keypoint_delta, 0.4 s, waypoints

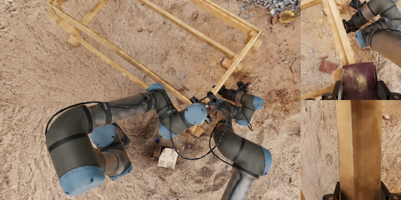R 441 1431 513, -57 64 52, 53 77 -36, 53. L 259 1067 279, 33 90 30, 55 7 -83, 56. Camera 1554, 0 96 29, 100 0 0

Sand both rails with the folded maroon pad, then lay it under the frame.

R500500500520531484477469514 L504510502476498537519504468
